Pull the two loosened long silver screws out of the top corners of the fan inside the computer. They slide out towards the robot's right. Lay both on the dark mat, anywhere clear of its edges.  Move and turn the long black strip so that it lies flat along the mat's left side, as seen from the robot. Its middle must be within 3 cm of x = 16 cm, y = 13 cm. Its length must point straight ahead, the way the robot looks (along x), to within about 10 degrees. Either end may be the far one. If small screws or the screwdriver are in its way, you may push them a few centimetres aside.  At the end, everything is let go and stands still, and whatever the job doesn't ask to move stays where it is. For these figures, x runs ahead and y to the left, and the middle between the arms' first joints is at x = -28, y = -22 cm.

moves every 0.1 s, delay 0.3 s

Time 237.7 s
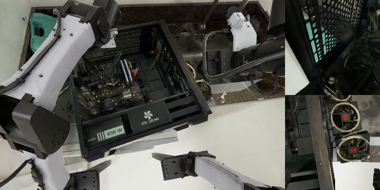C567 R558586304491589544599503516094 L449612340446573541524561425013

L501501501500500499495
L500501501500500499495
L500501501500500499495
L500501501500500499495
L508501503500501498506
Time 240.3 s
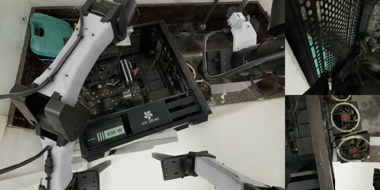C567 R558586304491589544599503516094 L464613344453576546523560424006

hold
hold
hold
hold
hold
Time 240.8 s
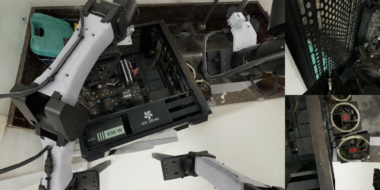C567 R558586304491589544599503516094 L465614345456577547524560424006

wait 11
L495488495501498498500
L491476491503495496500
L480459481504491493500
L471443472506488490500
L466445465506487489500
L464453460504487488500
L466467458502488489500
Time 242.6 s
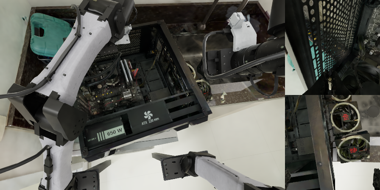C567 R558586304491589544599503516094 L462612344455578544529560425006

L478484468499492492500
L479495470497493492500
L479498470497493491500
L472496465497491491500
L478488472501493492500
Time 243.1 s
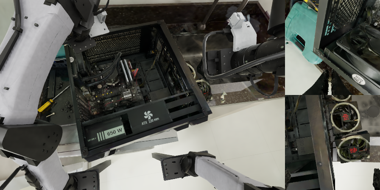C567 R558586304491589544599503516094 L448599332456580540547559434006

L479485472502493492500
L479489470501493491500
L474492467499491490500
L479492473500493492500
L481494472499493492500
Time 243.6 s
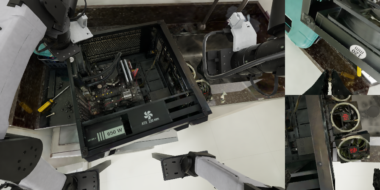C567 R558586304491589544599503516094 L437600321457585531559552438006

L481497469498493491500
L477499465497492490500
L481497470498493491500
L485503472496493490500
L488512472495493489500
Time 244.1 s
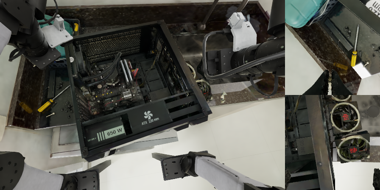C567 R558586304491589544599503516094 L425600312461589524570546445006

L487519470493492488500
L490526473491491488500
L497529480492491488500
L504534485491492487500
L508541490491493487500
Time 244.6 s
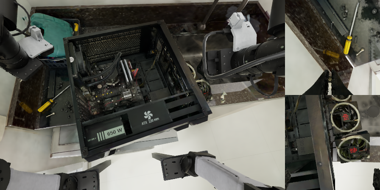C567 R558586304491589544599503516094 L414606302467594511581535453006

L509545496490493488500
L511550500490493488500
L510538503493495491500
L509537503494495491500
L509538503494495491500
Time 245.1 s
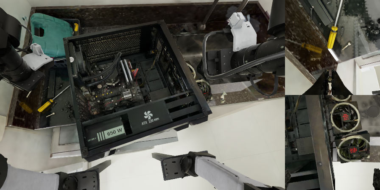C567 R558586304491589544599503516094 L413620296477597495589519459006

L510545502492494490500
L509539501493495491500
L509538501495496493500
L508534501498497494500
L508534501498497494500
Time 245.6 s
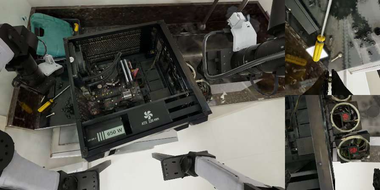C567 R558586304491589544599503516094 L415635296485598484593508464006

L507533501498498494500
L506527501498498495500
L506523501499499496500
L506519501499499496500
L506517500499499496500
